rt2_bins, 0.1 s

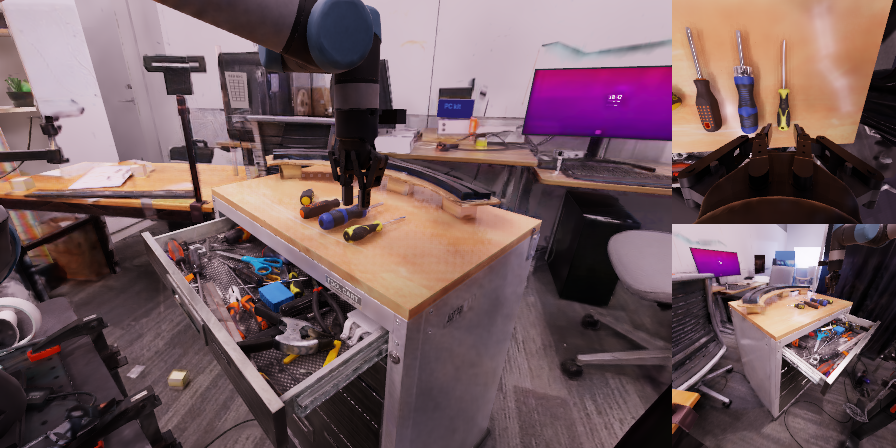R 597 -69 84, -8 -9 -99, 0 -100 9, 35. Camera 201 -495 295, 58 71 -41, 77 -64 -1

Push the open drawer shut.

0 106 130 126 128 129 128 175
